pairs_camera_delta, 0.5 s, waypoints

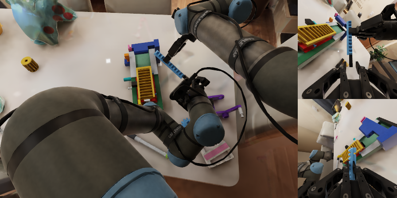R 74 -162 754, -61 68 40, 29 -28 92, 14. L 164 -63 737, 2 -50 87, 61 -68 -41, 35. Camera 758, -8 -46 -88

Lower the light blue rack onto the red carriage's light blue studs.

R: position x=+0 y=+0 z=+0 rotation rx=+0.0 ry=+0.0 rz=+0.1 grip=-14 | L: position x=+0 y=-11 z=+19 rotation rx=+0.0 ry=+0.0 rz=-0.1 grip=+1
